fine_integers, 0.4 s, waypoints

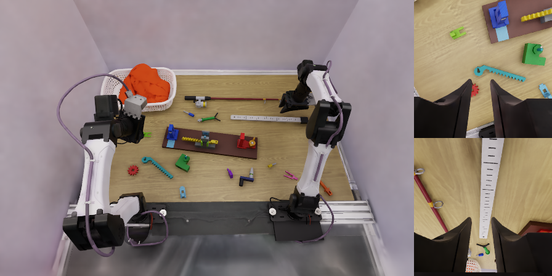R 450 -318 84, 6 2 -100, -100 1 -6, 27. L 249 292 212, 60 -25 -76, -40 -92 0, 27. Camera -183 49 938, 49 -1 -87, -1 -100 1
44997,-31812,8444,-21680,21862,-421,2743,24889,29159,21199,27683,-5719,10175,2651

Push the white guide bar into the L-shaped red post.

44262,-32666,5553,-21583,22859,-240,2818,24899,29159,21176,27683,-5719,10173,2700
